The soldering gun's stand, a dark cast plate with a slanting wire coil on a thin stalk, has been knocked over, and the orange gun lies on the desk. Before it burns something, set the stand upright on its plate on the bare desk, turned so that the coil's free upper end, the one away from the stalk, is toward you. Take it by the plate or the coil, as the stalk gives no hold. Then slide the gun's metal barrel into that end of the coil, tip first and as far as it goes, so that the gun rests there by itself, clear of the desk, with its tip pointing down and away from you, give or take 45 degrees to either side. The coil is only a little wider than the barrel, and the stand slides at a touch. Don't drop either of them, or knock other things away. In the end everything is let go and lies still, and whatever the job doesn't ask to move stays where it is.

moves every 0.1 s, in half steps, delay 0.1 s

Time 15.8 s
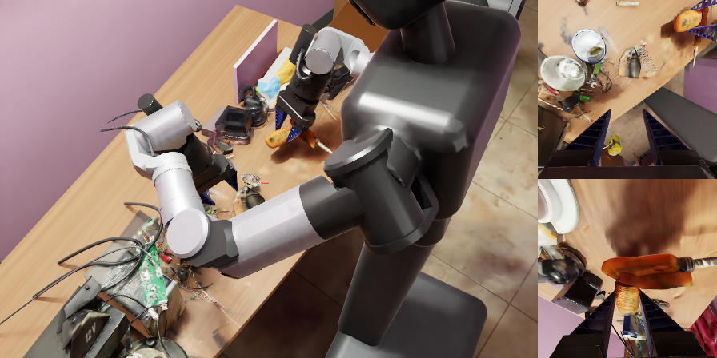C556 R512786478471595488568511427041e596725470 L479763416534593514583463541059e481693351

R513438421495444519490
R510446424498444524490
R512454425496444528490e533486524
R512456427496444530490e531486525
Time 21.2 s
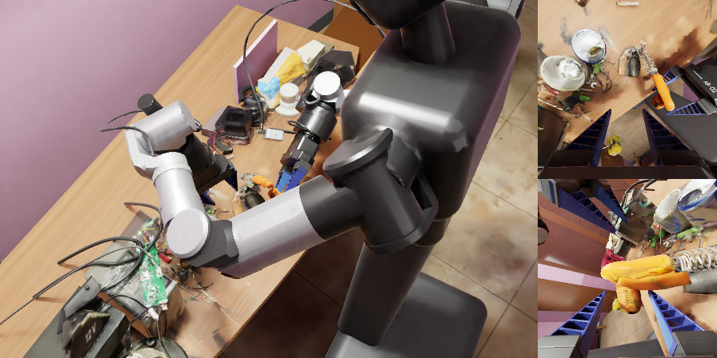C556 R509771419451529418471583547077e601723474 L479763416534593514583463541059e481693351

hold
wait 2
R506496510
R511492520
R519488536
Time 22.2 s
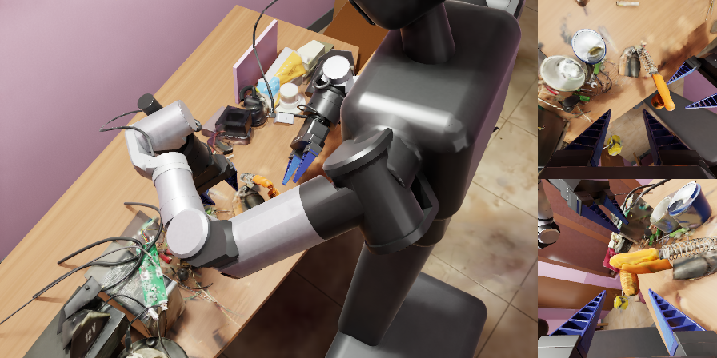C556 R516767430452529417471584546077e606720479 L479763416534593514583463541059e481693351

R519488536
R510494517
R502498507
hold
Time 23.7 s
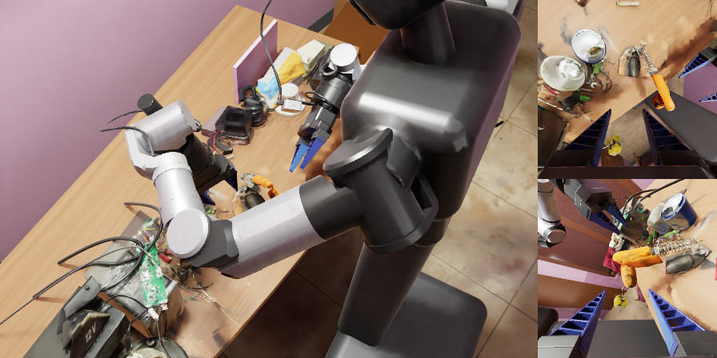C556 R519764436451529418471584546077e609718482 L479763416534593514583463541059e481693351

done
